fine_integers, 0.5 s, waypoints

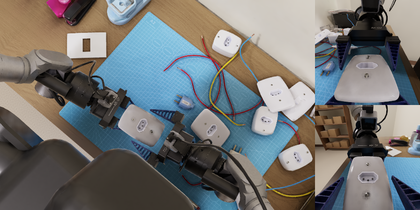R 221 91 96, -17 97 -17, 99 17 -2, 102. L 219 103 81, 17 -97 -17, -98 -18 6, 37. Camera 152 -17 1127, 14 11 -98, 64 -77 0
22053,9065,9560,-12113,-14024,-9890,10250,21854,10320,8128,14982,-11841,11986,3681

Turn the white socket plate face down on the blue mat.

22068,9188,9520,-12183,-14040,-9906,6792,21829,10350,8076,14980,-11851,11981,1955
